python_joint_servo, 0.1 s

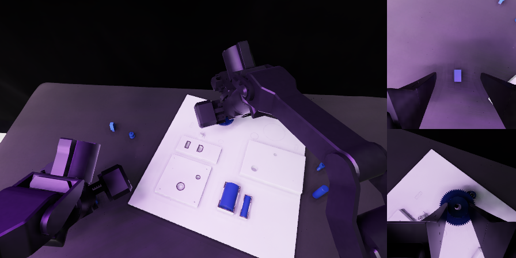R joints 21 139 124 -45 -1 0, 550 -35 62, 46 19 -87, 36 -93 -1, 31. L joints -6 81 44 -31 -17 -37, 302 271 49, 38 26 -89, 56 -83 0, 70. Camera 153 27 540, 58 4 -82, 6 -100 0
right.servo_j([0.369, 2.430, 2.166, -0.789, -0.011, 0.004])
right.gripper.move(0.031)
left.servo_j([-0.097, 1.421, 0.769, -0.534, -0.302, -0.641])
left.gripper.move(0.070)

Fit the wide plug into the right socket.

right.servo_j([0.371, 2.431, 2.154, -0.777, -0.003, 0.014])
right.gripper.move(0.027)
left.servo_j([-0.098, 1.430, 0.768, -0.526, -0.305, -0.648])
left.gripper.move(0.024)
